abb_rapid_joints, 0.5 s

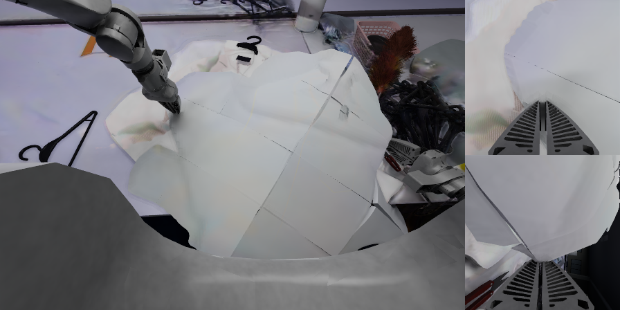R joints -101 -51 21 -56 -69 50 -36, 281 -532 82, 90 29 -31, 29 11 95, 2. L joints -45 50 144 -104 -137 29 31, 397 246 122, 27 -5 -96, -16 -99 1, 9. Base. Head 0 60. Camera -110 26 653, 50 1 -86, 0 -100 -1
T_ROB_R: MoveAbsJ [-101.2,-50.5,20.7,-56.3,-68.8,49.8,-36.4], vmax, fine, tool0;
T_ROB_R: g_MoveTo 2.2;
T_ROB_L: MoveAbsJ [-45.0,50.1,144.1,-103.9,-137.3,28.7,30.6], vmax, fine, tool0;
T_ROB_L: g_MoveTo 9.0;
Set_base [0.0,0.0,0.0];
Set_head [0.0,59.6];

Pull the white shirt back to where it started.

T_ROB_R: MoveAbsJ [-101.0,-50.6,20.8,-56.5,-68.1,50.5,-36.8], vmax, fine, tool0;
T_ROB_R: g_MoveTo 0.0;
T_ROB_L: MoveAbsJ [-44.8,49.8,144.1,-103.6,-137.4,28.8,30.8], vmax, fine, tool0;
T_ROB_L: g_MoveTo 9.5;
Set_base [0.0,0.0,0.1];
Set_head [0.0,59.5];
